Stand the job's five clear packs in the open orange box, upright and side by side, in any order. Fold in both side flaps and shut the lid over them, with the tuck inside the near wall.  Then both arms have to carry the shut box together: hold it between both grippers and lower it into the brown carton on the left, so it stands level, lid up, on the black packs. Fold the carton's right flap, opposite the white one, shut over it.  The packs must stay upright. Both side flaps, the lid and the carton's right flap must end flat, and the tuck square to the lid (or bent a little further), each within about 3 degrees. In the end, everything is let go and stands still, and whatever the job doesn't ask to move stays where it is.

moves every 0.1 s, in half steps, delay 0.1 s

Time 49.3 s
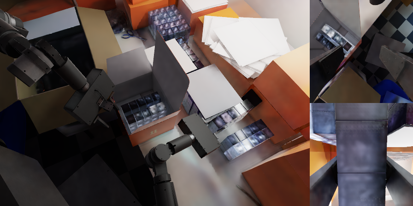C563 R569694325579538548448500586043e514677220 L461664316530594484453500412065e380593363

R484432453501470499490 L474490387500556500500
R477472429501456499490 L486494438500530500500
R470498414500446500490 L497500486
R463508407500444500490
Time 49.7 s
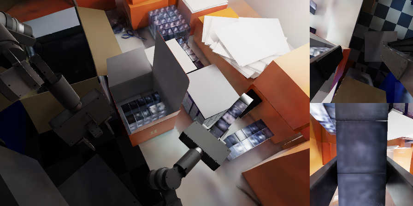C563 R564681314563537568426500568043e525681201 L456662297524594475429500430069e386594359

R453508405500442500490
R440510404500442500490
R429510404500442500490
R415508407500442500490
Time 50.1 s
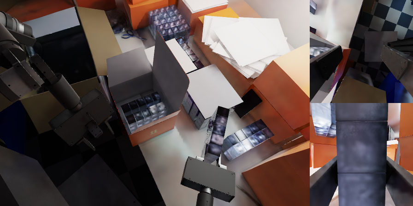C563 R551683294526537589404500528043e535678163 L456662298524594475429500430069e386594359

R405508408499442501490e514394370
R395508413499442501490e514378404
R382504414500440503490e507396431
R361502421500438503490e497452460
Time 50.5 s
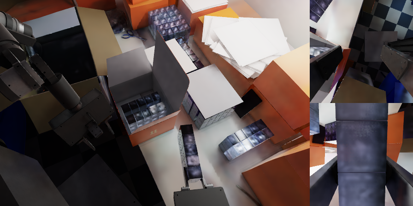C563 R531685277488538592401501487043e539659139 L457662298524594475429500430069e386594359

R329494426503426503490e493496484
R308488458503426506490e506528528
R310484492504436507490
R360492539501466504490
